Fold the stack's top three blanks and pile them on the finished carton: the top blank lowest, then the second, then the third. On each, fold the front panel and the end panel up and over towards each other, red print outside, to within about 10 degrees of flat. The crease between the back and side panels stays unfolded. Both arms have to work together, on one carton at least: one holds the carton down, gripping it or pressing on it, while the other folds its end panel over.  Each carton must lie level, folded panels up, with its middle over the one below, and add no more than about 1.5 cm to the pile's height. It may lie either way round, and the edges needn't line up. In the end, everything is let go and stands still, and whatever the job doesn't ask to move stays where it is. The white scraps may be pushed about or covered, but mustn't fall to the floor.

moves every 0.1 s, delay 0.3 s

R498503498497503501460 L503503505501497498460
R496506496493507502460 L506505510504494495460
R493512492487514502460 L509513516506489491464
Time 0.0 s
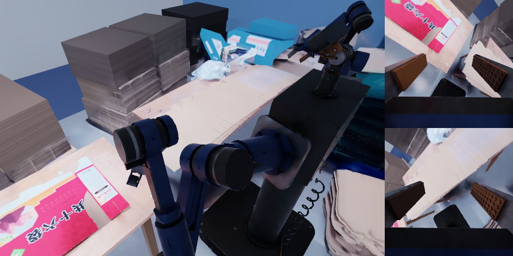C541 R636624537459583539591537518076 L454640364461583540520465591076

R491517488483519502460 L512519523508485488484
R488524484479525502471 L515529523508480483500
R485529482475530502486 L516536525510476479500
R485532481475531501500 L515540524511475479500
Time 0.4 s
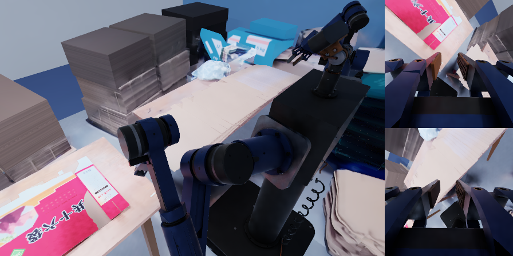C541 R633627535460585534591541502029 L456642369462582542508457590030

R485533481475532500500 L514544517509474478500
R483532481476533501500 L513544514509474478500
R485534480477534499500 L514546514510475478500
R484535480477534499500 L516546512512476476500
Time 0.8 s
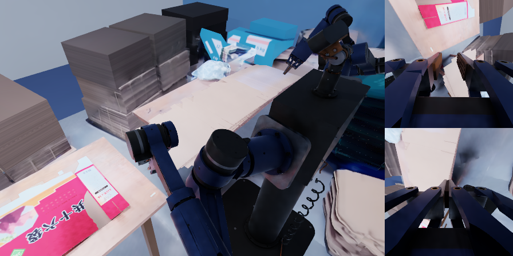C541 R624640526468593516575535444000 L462658383470584546459446573028

R485535480478534498500 L518544511513476476500
R485534480478534497500 L520543509514475473500
R485534480478534497500 L523537514517478472500
R485535480478535497500 L523534511518476470500
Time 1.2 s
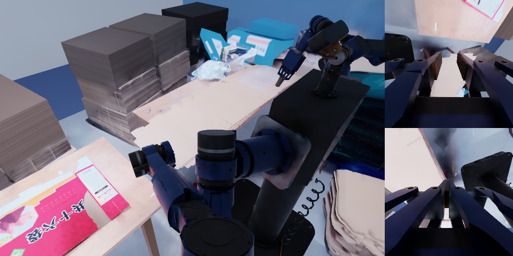C541 R616654517470595498533508406000 L468675392480582554420455539028

R484533480478534497500 L524527514520477470500
R485533480477534496500 L520523511521475469500
R484533480477534496500 L517519511522474468500
R484533481477534496500 L513515508524474468500
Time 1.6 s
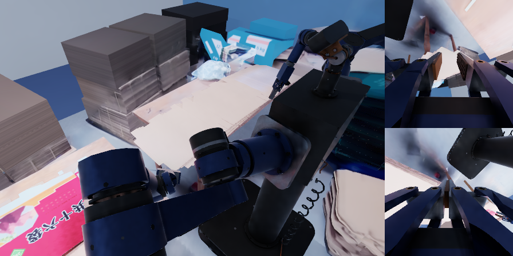C541 R607668508467593483480475405000 L476688399490570571401489496028

R485532481477534496500 L509512506525473469500
R484531482476535496500 L506510504526472470500
R484531483475535497500 L504512502526472471500
R484530483475534497500 L502514500527472472500
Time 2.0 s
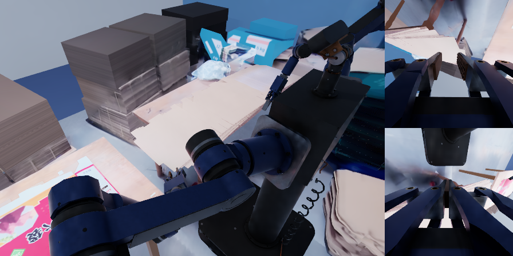C541 R598681499457586471436449443000 L480693404485545588416542464028

R484529484474534497500 L502514501528471473500
R484526485474534499500 L505515504528471476500
R486527484473535499500 L509516506529472477500
R485525485472535500500 L512514510525477481500
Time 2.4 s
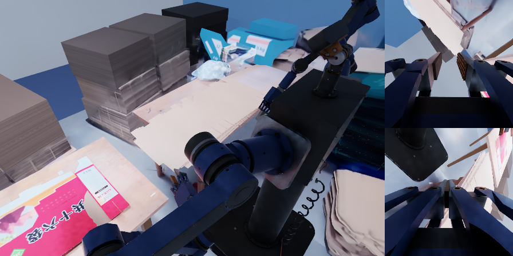C541 R589693493443575467419441506000 L480697404459518589461585465028

R488525485471534501500 L513511513520481486500
R491523485471534502500 L510507511514487490500
R493523487472535502500 L508503510508492494500
R496519487476530502500 L503502505504496497500
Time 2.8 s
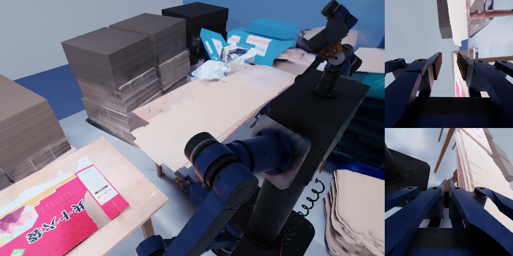C541 R582703488426562475441457568000 L482703405430503571499600495028

R498514486479525503500 L501501502
R499510491486517502500
R500507493491510501500
R500503498496505501500
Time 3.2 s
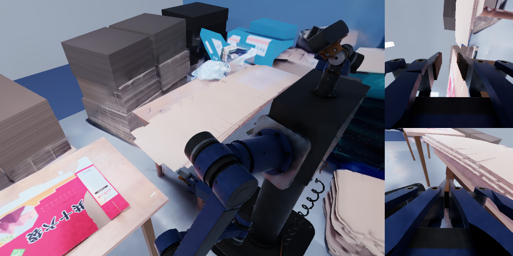C541 R579710484415552492484489598000 L485704409423501564507600506028

R500502498
R500502501
hold
hold
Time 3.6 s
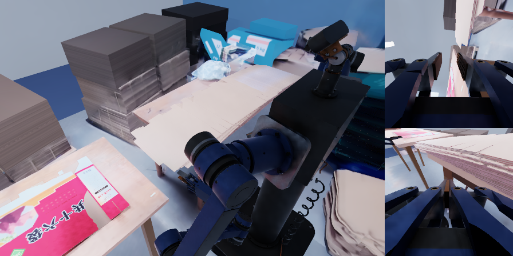C541 R578712482413550498498500600000 L485705408423501564507600507028

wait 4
L498507504500498500500
L496515507500497500500
L493523514500495500500
L490530519499493500500
L488519523500495500500
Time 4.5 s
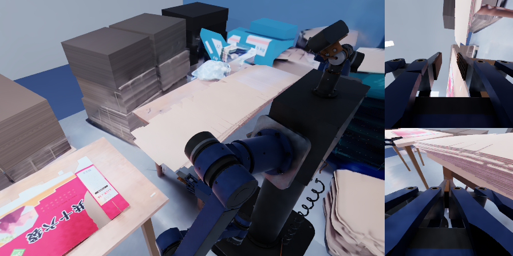C541 R579713482413550498498500600000 L484707409422501562506600507028

L485506524
L486501520
L488499516
L494499508
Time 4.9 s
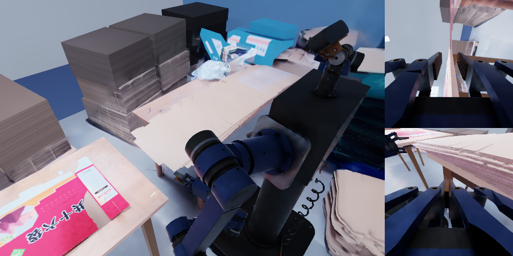C541 R579713482413550498498500600000 L479716417417502556506600507028

L499499502
hold
hold
L500500500500500500471
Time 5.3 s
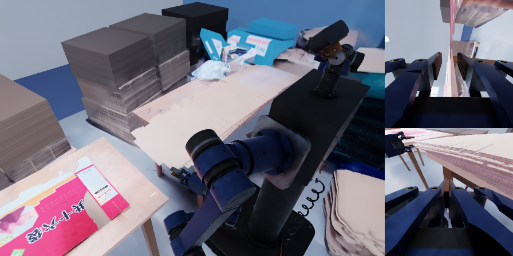C541 R579713482413550498498500600000 L475716423417501556506600507028

L500500500500500500471
L500500500500500500483
hold
hold
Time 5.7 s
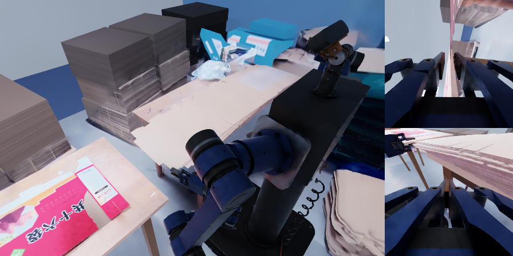C541 R579713482413550498498500600000 L475716423417501556506600507009

hold
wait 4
L499493499498500502498
L499486499496500503498
L499473499494500506498
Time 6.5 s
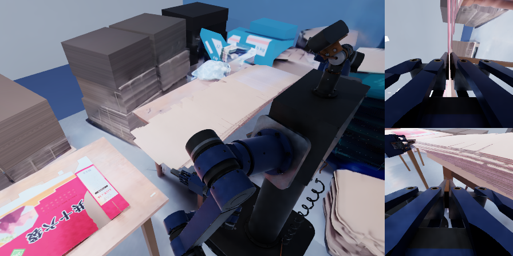C541 R579713482413550498498500600000 L475716423417501556506600508001

L499461499492500509498
L496452495490500510498
L494445492489500512498
L493442488489500512498
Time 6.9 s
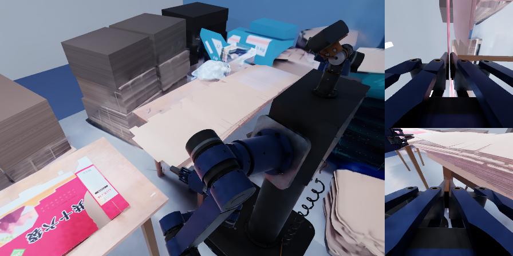C541 R579713482413550498498500600000 L475708422417500556499600499002

L491444484488500512498
L492444484488500513498
L493444484488500514498
L496444487487500514498
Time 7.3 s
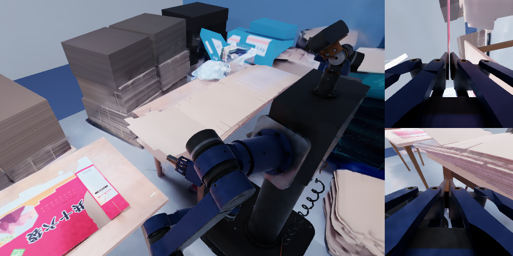C541 R579713482413550498498500600000 L472684418417494556480596481001

L499444489486499514498
L502445489485499515498
L503447490485500516498
L506451492483500518498
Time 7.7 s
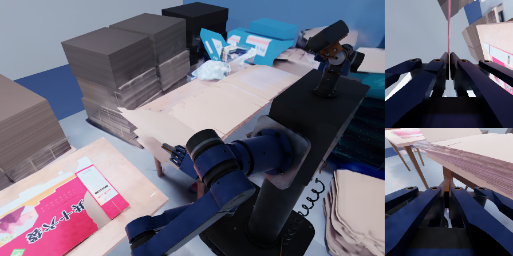C541 R579713482413550498498500600000 L470659412419488558460583461002

L509454493481500519498
L513461495481500520498
L515467496480499521498
L518481499479499521498
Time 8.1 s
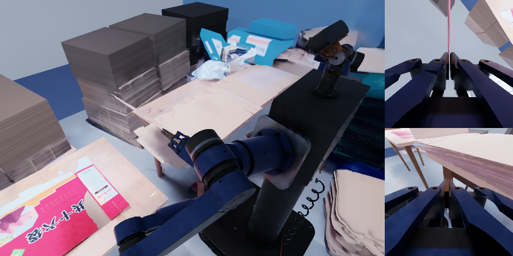C541 R579713482413550498498500600000 L472638408422483561443560444002

L519494502479500520498
L517512503482500517498
L515526503486500514498
L510521502489499511498
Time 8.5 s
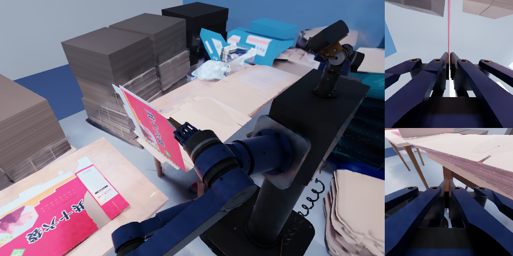C541 R579713482413550498498500600000 L480624407429478567430512430002

L507513502493499507498
L504506501497500503498
hold
hold
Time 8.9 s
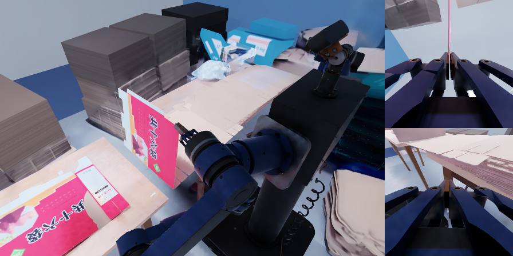C541 R579713482413550498498500600000 L486631409433479571431485430001

hold
L499508499498500500534
L498516499496499500534
L497532498494499501527
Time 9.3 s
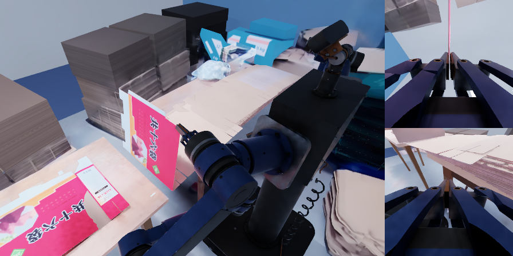C541 R579713482413550498498500600000 L487633409433479571431482430001

L496545497491499501508
L495554496488497502500
L495558496488497502500
L497558497488498502500
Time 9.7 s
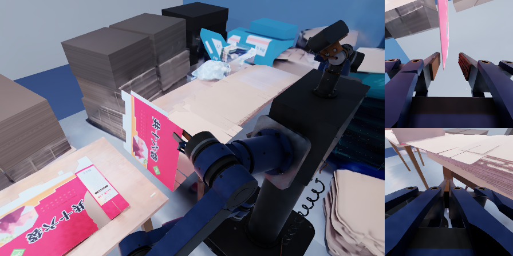C541 R579713482413550498498500600000 L486643408433484572432475431034

L498557498487498503500
L509547509484498509500
L520536520481498514500
L527525527482499515500
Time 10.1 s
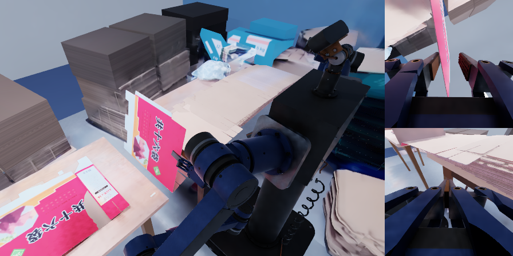C541 R579713482413550498498500600000 L484668407430495571436460434034

L529518530482501517500
L527520527482502515500
L524523523482502513500
L520525519481502512500
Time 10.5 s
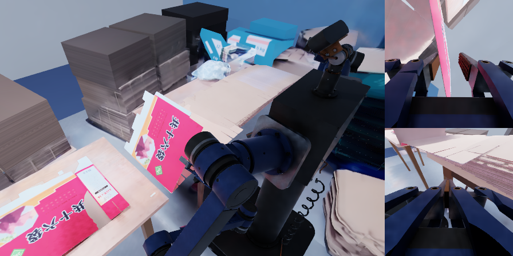C541 R579713482413550498498500600000 L492683415429500570450429450034

L517526517482503510500
L517527515482503509500
L516526514481503509500
L520518499487502507500
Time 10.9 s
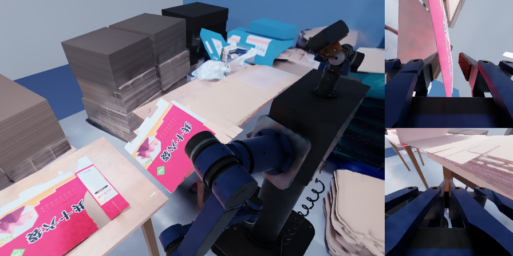C541 R579713482413550498498500600000 L502694425431507572466409476034

L525509484494501505500
L522513480498501505500
L517516482502501506500
L506519493504500508500
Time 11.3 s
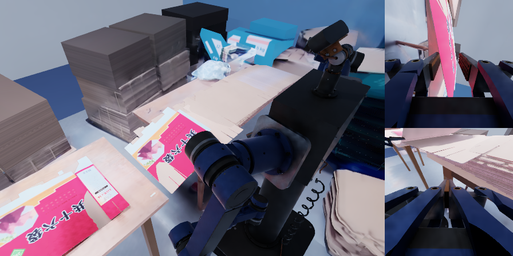C541 R579713482413550498498500600000 L510703427432515572477403499034

L497522504506500509500
L490513514504500506500
L485505519
L485500518
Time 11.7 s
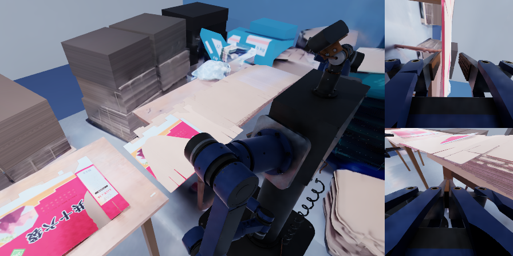C541 R579713482413550498498500600000 L515711422431505573488401496034

L486499516
L493499508
L498499502
hold
